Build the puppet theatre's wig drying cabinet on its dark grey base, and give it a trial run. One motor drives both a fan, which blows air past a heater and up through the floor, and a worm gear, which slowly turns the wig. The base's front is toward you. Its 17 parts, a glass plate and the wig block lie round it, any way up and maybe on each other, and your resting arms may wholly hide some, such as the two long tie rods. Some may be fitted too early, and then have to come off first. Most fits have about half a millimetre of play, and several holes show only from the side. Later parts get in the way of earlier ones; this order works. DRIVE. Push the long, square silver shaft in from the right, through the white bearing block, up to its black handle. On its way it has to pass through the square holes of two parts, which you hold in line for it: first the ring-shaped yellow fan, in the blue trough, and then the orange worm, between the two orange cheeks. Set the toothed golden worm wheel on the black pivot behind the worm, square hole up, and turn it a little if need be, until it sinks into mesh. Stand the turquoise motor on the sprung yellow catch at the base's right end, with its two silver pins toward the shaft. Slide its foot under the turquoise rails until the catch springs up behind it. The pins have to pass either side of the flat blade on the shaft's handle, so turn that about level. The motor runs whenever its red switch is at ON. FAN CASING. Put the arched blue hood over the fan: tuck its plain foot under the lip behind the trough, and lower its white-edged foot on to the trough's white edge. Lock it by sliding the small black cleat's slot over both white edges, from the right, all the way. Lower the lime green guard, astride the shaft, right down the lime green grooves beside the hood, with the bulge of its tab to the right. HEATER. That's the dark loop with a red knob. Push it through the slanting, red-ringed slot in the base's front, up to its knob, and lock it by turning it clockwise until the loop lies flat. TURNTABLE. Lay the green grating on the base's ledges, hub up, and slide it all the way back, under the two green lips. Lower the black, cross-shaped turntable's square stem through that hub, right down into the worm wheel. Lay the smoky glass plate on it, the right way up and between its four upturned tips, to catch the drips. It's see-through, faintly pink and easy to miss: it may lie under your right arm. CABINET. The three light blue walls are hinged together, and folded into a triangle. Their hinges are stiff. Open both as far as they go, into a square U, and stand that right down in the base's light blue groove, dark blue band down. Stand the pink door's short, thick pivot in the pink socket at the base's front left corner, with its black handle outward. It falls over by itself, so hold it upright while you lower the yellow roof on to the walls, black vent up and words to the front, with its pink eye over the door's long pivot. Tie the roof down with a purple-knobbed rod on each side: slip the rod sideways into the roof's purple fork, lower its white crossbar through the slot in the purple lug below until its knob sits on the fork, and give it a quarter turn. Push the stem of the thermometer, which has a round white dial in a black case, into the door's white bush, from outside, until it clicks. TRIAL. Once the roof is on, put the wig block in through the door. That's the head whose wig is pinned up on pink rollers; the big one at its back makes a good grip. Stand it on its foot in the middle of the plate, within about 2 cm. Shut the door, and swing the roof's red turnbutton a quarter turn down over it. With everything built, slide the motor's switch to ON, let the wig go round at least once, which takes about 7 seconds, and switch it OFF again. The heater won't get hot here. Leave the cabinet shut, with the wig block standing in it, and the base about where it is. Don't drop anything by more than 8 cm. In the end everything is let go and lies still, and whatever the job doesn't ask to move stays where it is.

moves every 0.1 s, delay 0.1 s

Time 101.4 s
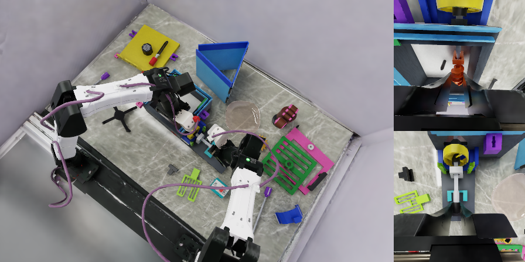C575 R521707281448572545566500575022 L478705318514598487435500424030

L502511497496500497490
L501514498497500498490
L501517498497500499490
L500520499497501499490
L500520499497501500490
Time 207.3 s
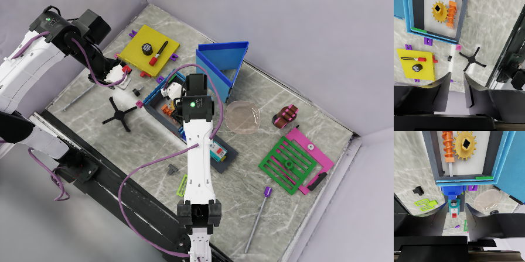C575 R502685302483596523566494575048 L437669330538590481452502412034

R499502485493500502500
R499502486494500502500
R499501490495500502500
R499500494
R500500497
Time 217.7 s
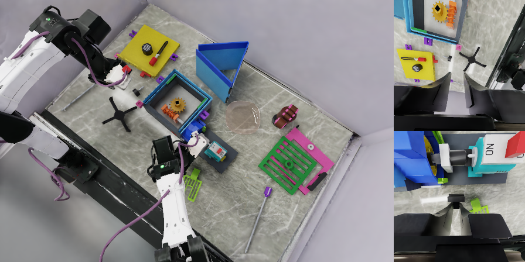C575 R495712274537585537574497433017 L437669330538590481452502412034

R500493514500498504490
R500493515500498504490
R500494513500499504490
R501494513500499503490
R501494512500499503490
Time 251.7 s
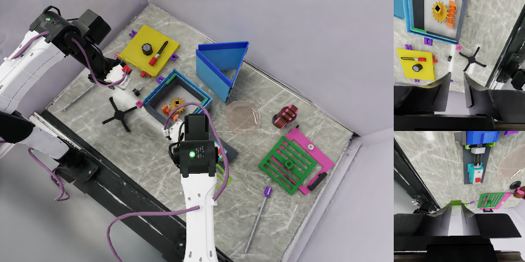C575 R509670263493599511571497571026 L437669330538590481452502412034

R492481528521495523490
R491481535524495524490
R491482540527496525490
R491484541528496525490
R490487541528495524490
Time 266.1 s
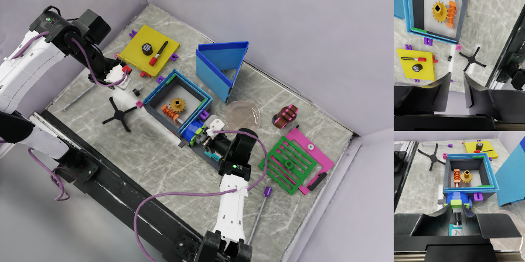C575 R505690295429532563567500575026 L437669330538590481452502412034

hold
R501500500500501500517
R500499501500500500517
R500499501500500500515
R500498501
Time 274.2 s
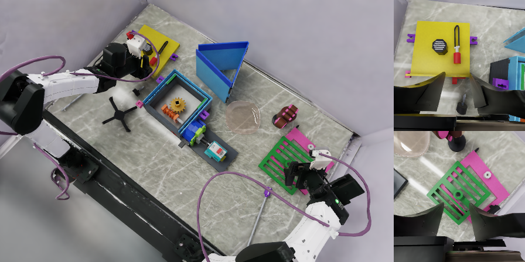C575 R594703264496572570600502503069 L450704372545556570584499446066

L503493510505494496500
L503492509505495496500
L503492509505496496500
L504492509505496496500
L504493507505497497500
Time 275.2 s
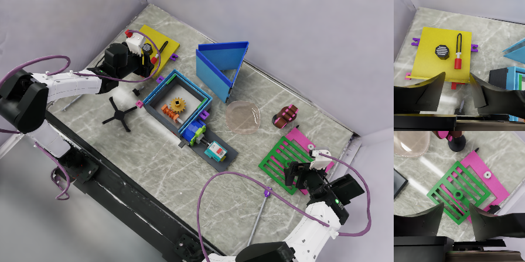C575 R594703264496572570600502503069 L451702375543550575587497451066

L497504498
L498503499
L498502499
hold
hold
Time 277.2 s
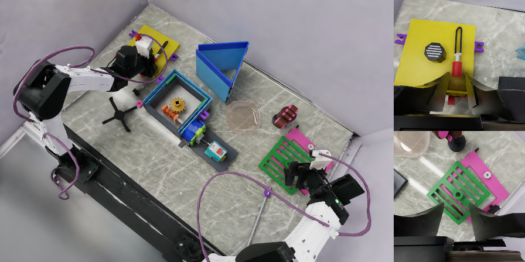C575 R594703264497572570600502503069 L455714381542552574587498451044

L504496507
L503496506
L503496506
L503496506
L502496504
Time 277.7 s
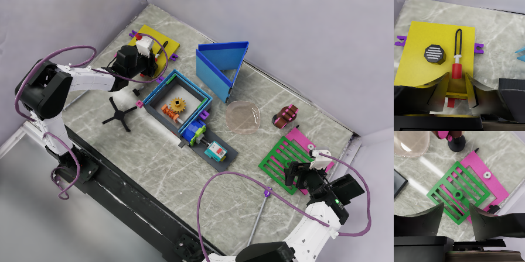C575 R594703264497572570600502503069 L456714382543551575587499451044

L501496503
L500497501
L500497501
L500498501
hold
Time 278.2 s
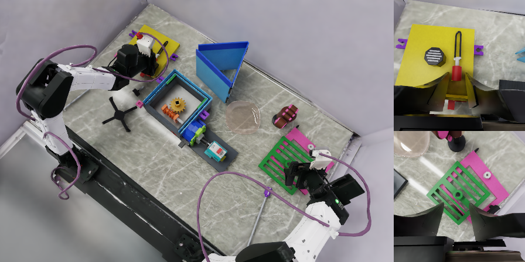C575 R594703264497572570600502503069 L456714383543551575587500450044

hold
hold
L499499500500500500466
L500499500500500500466
L500499500500500500476
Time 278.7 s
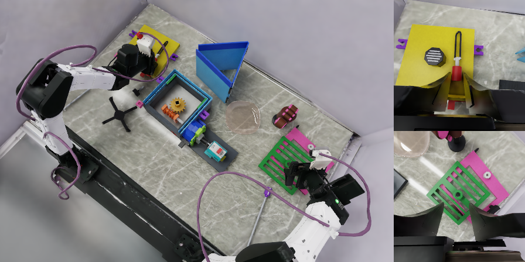C575 R594703264497572570600502503069 L456714383543551575587500450029

L500499500500500500487
L500499500500500500487
L500499500500500500487
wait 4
L499486497
L498473494
L494468481499501498490
L492463471500501496490
L491465461500502495490
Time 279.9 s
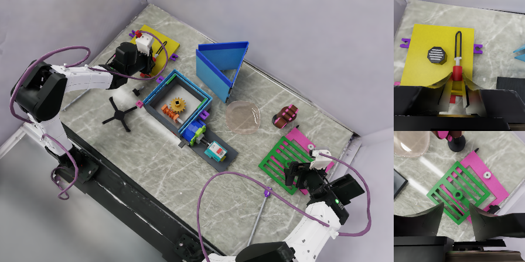C575 R594703264497572570600502503069 L455709381542552574587500450023

L493482467498502496490
L493490464496502496490
L495493460495502495490
L492492450494503495490
L496489460496502495490
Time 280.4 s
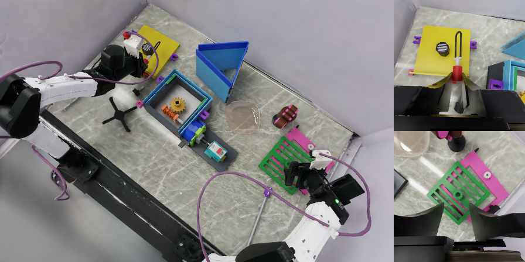C575 R594703264497572570600502503069 L449700370544551574586498450023

L497485462497502494490
L496488461496502494490
L492492452494502495490
L494495460495502496490
L496494460495502495490
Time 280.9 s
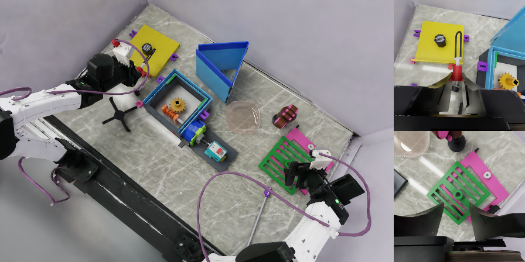C575 R594703264497572570600502503069 L446692357548550572585493448023

L495498458494502495490
L493501450493502495490
L495502459494501496490
L497503460494501496490
L497507458493500496490
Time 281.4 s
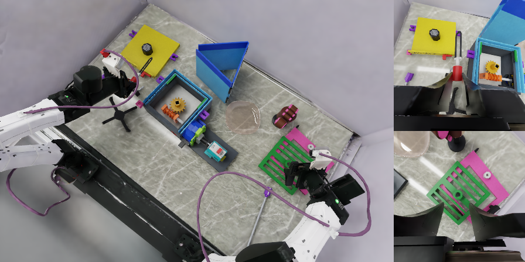C575 R594703264497572570600502503069 L445686343554548569582487444023

L495510450492500496490
L495509460493499497490
L496509463493499496490
L497514462493498497490
L497517453492499497490
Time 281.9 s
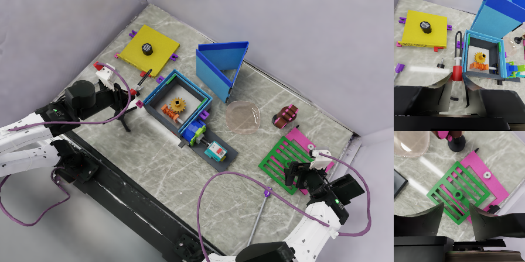C575 R594703264497572570600502503069 L445683328560547565579480442023

L497515463493498497490
L496513466493497497490
L495515466493496497490
L495517458493497497490
L496515466494497497490
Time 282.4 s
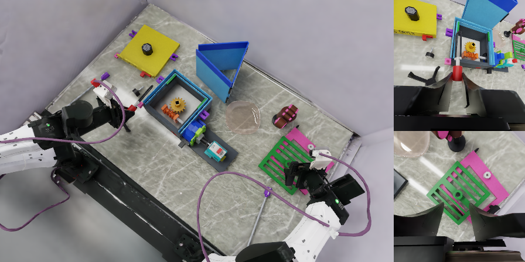C575 R594703264497572570600502503069 L445684314564547561576474440023

L495514470494495497490
L494515470494494498490
L494516462494495498490
L494515470495495498490
L495517475495493498490
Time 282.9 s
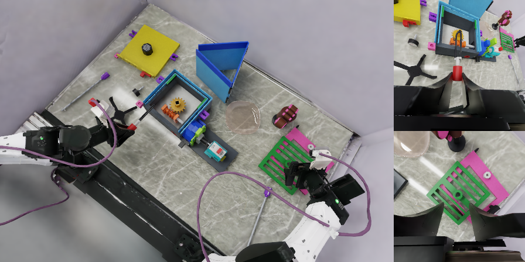C575 R594703264497572570600502503069 L447684294572546553569465436023

L496522475495492498490
L499524468495493497490
L499522475497494498490
L502529487497492498490
L507535494498491497490
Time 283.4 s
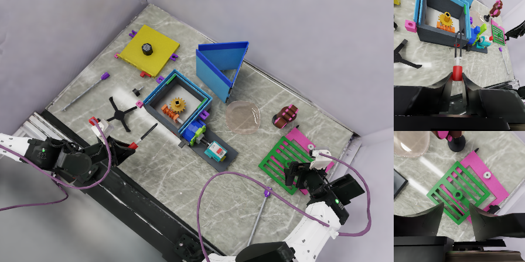C575 R594703264497572570600502503069 L448686280575546548565459436023

L513542491498493496490
L513531491498495495490
L517526494498496492490
L519521499497495489490
L520524500498496490490
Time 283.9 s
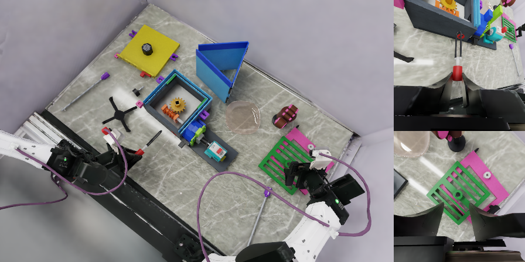C575 R594703264497572570600502503069 L451701277572548550569460439023

L517524501498496492490
L513515501498497492490
L513507501498497490490
L510507501498498492490
L506511502499498495490
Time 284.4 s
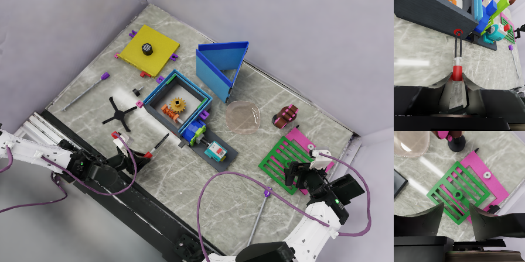C575 R594703264497572570600502503069 L457709275574546550568456441023

L503511503499498496490
L502510503499499497490
L501511503
L501512503
L499512502
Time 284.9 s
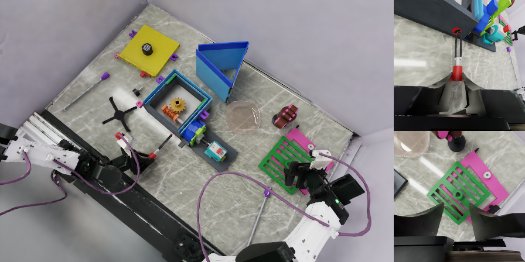C575 R594703264497572570600502503069 L460711275575544550567453442023

L497510502
L496507502
L495505503
L494507503
L493508503
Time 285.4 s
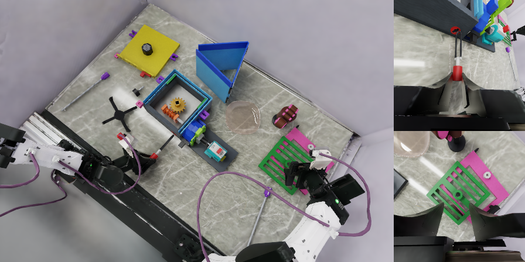C575 R594703264497572570600502503069 L461712275575543550566452442023

L493508503
L493507503
L496503502
hold
hold
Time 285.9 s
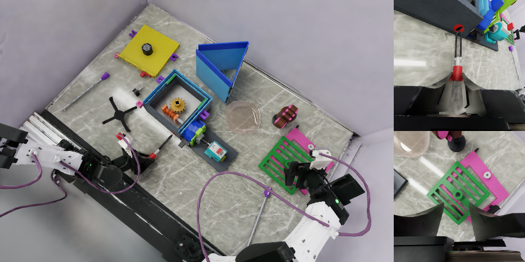C575 R594703264497572570600502503069 L460714275575544550566453442024

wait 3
L501500503
L502499504
L503499505
L504499504
L505500503
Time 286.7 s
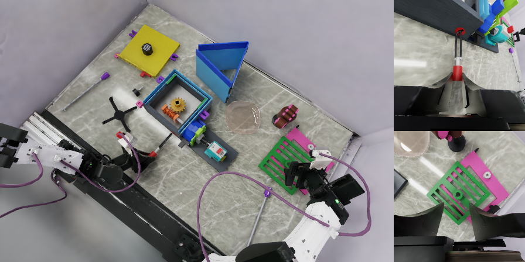C575 R594703264497572570600502503069 L460714277574544551567453443024

L507500503
L508500504
L510498506
L511496508
L512494510500498496490
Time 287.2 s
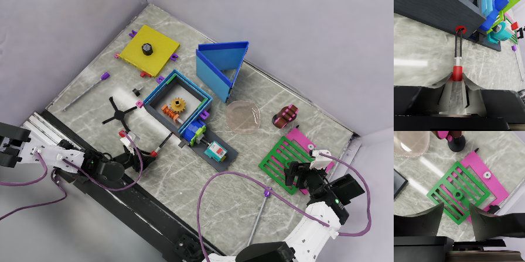C575 R594703264497572570600502503069 L460716278574546549567455441024

L511491510501497495490
L511489510501496495490
L510487510501495494490
L510487510501495494490
L510487510501495494490
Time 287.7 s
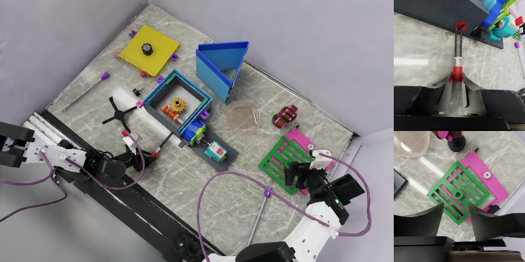C575 R594703264497572570600502503069 L461717278574548546566456439024

L510486510501495494490
L510486510501495494490
L510486510501495493490
L506492506501497496490
L503496503500498498490
L500499501500499499490
L500500501500500500490
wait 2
L498500498
L497500495499500500490
L497500495
L497498496496501500490
L498495496492501500490
L499493495489502499490
L500493494487503499490
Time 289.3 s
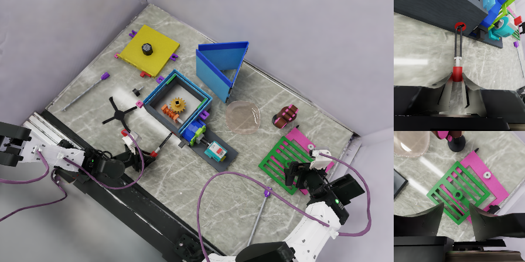C575 R594703264497572570600502503069 L460716277575549545565455439024

L499498494489503501490
L499501493492503502490
L499502493495502502490
L500502493496502501490
L502500494496501500490
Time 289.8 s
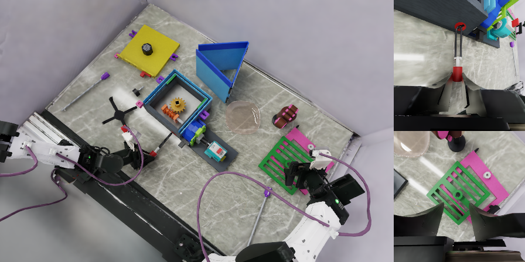C575 R594703264497572570600502503069 L460715277576552540565451442024

L502499494496501499490
L502499495497501500490
L502498496
L503497497
L504496498
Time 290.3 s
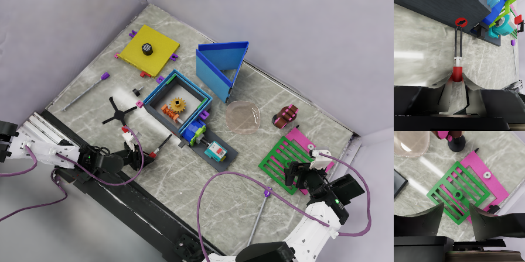C575 R594703264497572570600502503069 L459716276575554538565450443024

L504496500
L504496500
L503497500
L502498500
hold
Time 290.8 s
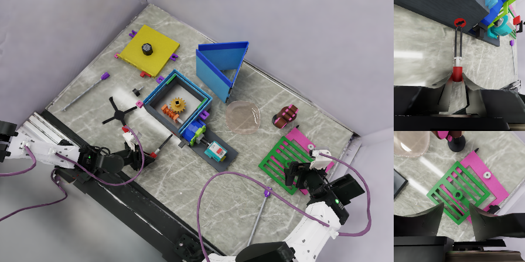C575 R594703264497572570600502503069 L460715276575554538565449443024

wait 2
L501499500
L502498501
L503498502
L504498503
L504500505
L504501507
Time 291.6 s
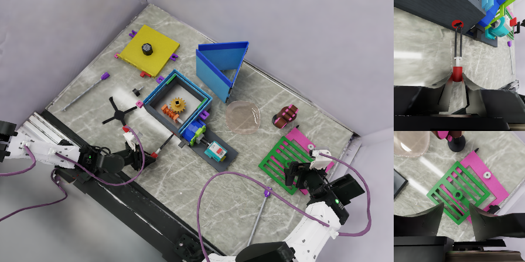C575 R594703264497572570600502503069 L461714276576553537564448443024

L504502507
L505502506
L506501506
L506500507
L505500505
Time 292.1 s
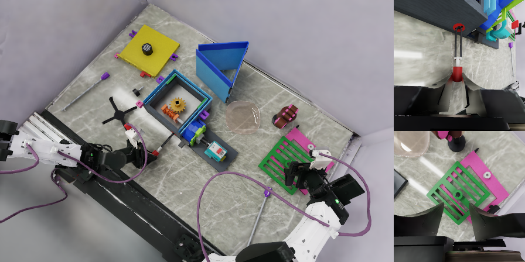C575 R594703264497572570600502503069 L462715278575554537565448444024

L504500504
L503500502
L503500502
L503500502
L502500502
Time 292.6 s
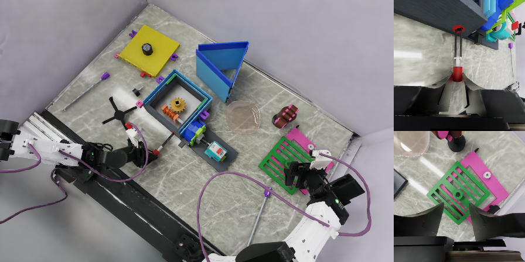C575 R594703264497572570600502503069 L463715279575554537565449444024

L502500502
hold
hold
hold
hold
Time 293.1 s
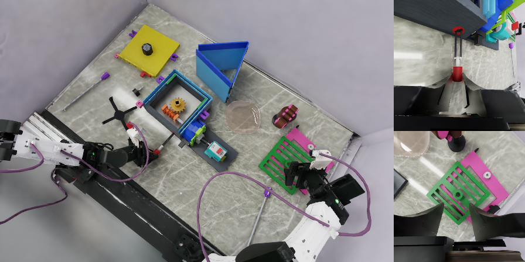C575 R594703264497572570600502503069 L463715279576554538564449443024

hold
L504499504
L508499509
L512499513
L513499515
L513499515
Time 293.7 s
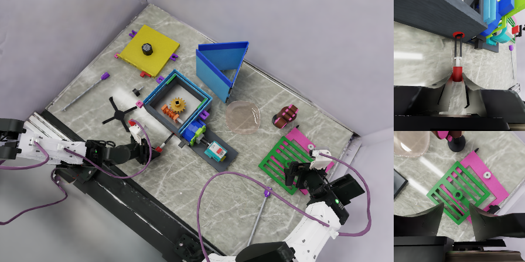C575 R594703264497572570600502503069 L466715282575554538565449444024

L513499514
L509499509
L508499508
L506499507
L507499508
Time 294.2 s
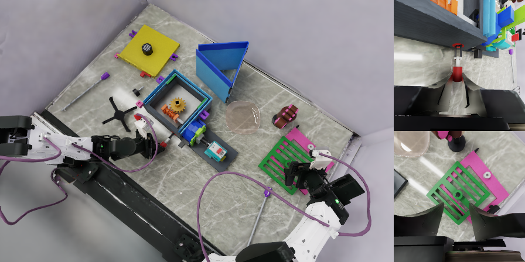C575 R594703264497572570600502503069 L470715287575554538565449444024

L506499505
L505499505
L505499505
L506499506
L507499506
